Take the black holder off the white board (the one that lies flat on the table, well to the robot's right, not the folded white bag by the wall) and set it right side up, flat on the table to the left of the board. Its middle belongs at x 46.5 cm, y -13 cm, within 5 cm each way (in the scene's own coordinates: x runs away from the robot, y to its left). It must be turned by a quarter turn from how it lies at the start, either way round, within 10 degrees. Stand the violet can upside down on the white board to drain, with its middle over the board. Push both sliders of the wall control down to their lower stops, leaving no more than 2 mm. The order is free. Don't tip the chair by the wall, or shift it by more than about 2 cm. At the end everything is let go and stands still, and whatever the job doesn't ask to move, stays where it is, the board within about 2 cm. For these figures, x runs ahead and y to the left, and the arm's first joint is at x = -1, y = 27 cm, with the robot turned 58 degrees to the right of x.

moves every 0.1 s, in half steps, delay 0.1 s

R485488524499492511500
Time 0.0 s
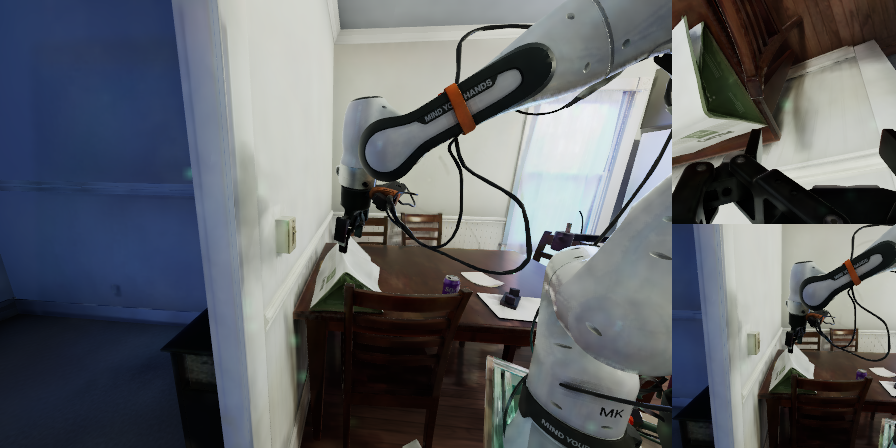C513 R511553392496596526451521415088e611465308

R468474545499486522500
R468476545497486521500
R462470553495482524500
R451464559496478529500
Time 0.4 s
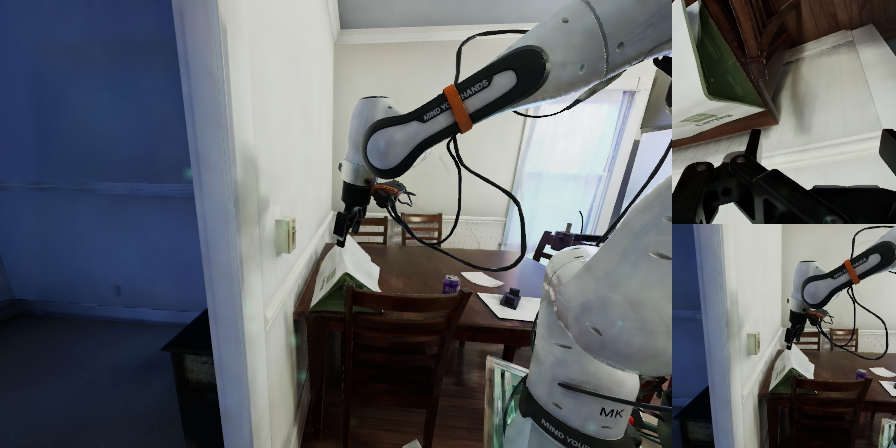C513 R509550397488596527454518413088e611465309

R454468547495480524500
R451466554496480527500
R446462561497478530500
R453468551497480525500
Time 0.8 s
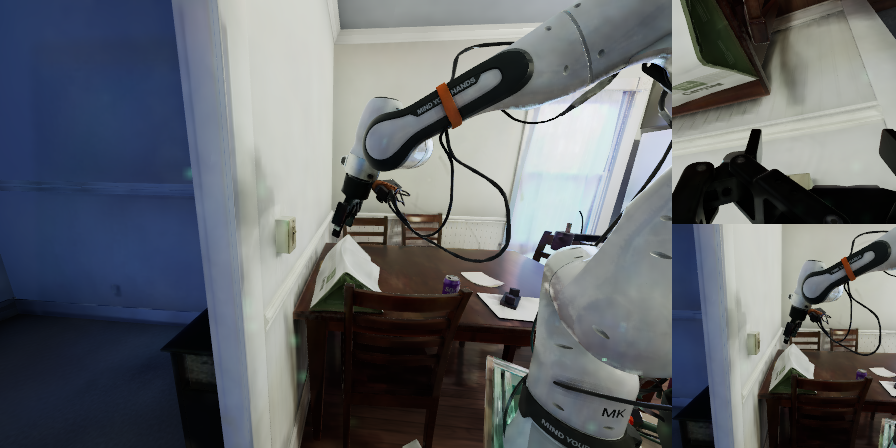C513 R504547403475594524458512410088e611464312

R453468555498480523500
R452468553498480523500
R452468553498480523500
R461476542501486518500
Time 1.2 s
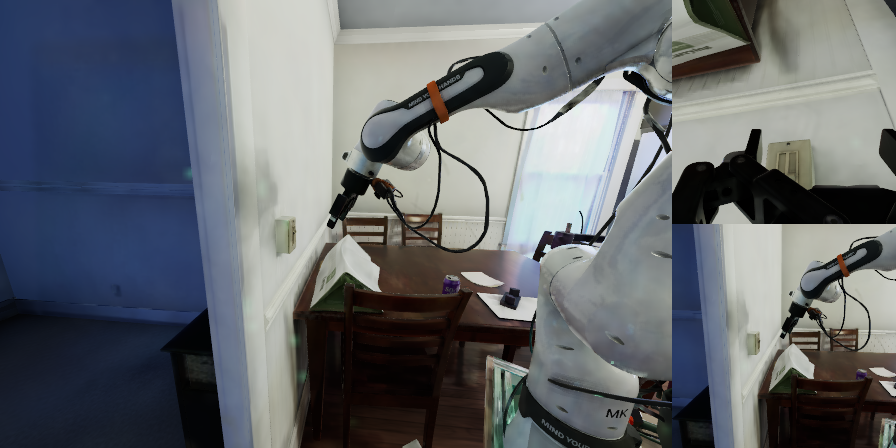C513 R498542411460589519466505406088e610464318

R465478537501488516500
R468478532500488513500
R469478530500488513500
R472478531501490512500
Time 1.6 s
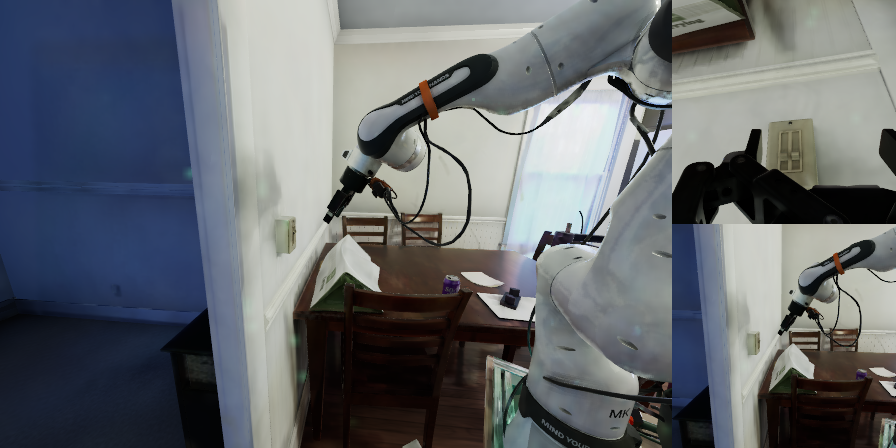C513 R495540415452586516471502404088e609464322

R473480530501492512500
R475482526502492510500
R476484524502492510500
R478484525502492510500
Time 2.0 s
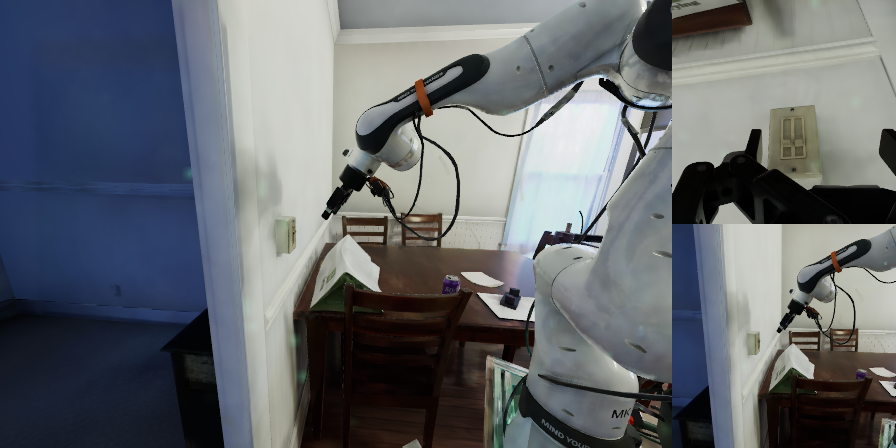C513 R493538418448584514474500403088e607463324

R480486524502492510500
R483488518501494507500
R486490516502496505500
R486490511
